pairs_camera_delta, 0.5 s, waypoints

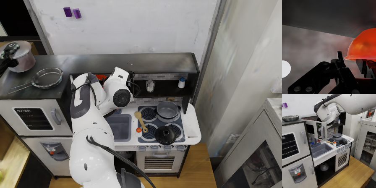R -178 -79 1008, -32 -28 91, -92 33 -23, 30. Camera 940, -1 -68 -73

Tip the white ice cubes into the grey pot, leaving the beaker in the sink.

position x=+30 y=+39 z=-104 rotation rx=+0.1 ry=-0.2 rz=-0.1
